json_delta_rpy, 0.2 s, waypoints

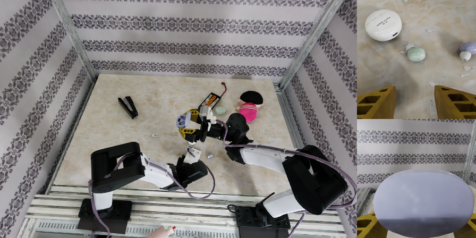R 265 14 259, 18 98 7, 98 -18 3, 58. L 223 -37 23, 74 -28 -62, -36 -93 0, 35. Camera -122 17 837, 57 2 -82, 5 -100 1

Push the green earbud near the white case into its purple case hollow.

{"right": {"position": {"x": 0.2, "y": 0.8, "z": -0.2}, "rotation": {"roll": -0.1, "pitch": 0.0, "yaw": 0.0}, "grip": 0.55}, "left": {"position": {"x": 7.0, "y": -3.6, "z": 5.6}, "rotation": {"roll": -0.6, "pitch": -4.1, "yaw": 3.5}, "grip": 0.36}}
